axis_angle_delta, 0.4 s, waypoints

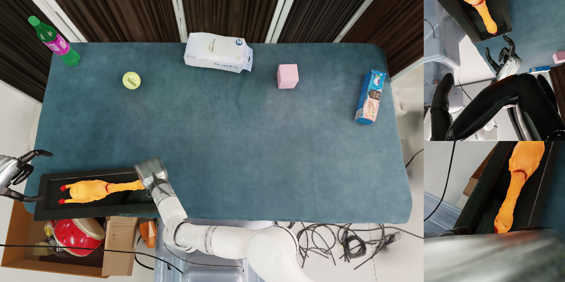R 362 230 95, -36 53 -76, 89 44 -12, 71, tips -20 81 132, -31 140 143, -31 76 88, -43 82 70, -59 83 59. L 369 449 268, -4 -76 -65, 97 -18 16, 104, tips 31 65 137, 45 159 139, 41 79 87, 54 82 72, 65 80 56. Camera 300 -8 899, 25 2 -97, -1 -100 -2

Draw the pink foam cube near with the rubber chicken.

right position: -0.3 1.7 -0.4; rotation: 0.47 0.54 0.70 0.1; gripper: 6.8; thumb: 0.0 -0.1 0.1
